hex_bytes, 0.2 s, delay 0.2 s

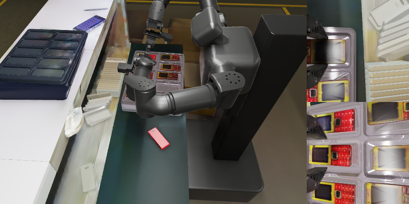R -52 907 1162, -25 97 5, -12 1 -99, 61. L -103 930 875, -17 98 3, 12 -1 99, 55. Camera 1032, 0 76 65, 100 0 0

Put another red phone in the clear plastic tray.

8008008008008008007147FA8078408027F9804A5E
